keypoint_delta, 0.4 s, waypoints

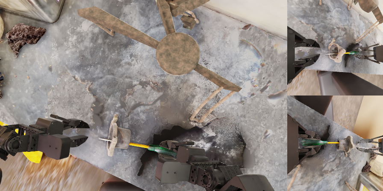R 20 821 -60, -52 83 19, 15 -13 98, 20. L -217 800 -6, 52 85 6, -16 16 -97, 25. Camera 860, -5 99 12, 100 5 0

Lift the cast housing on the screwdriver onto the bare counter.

R566497495504498525498502486 L488465495498500495500500503
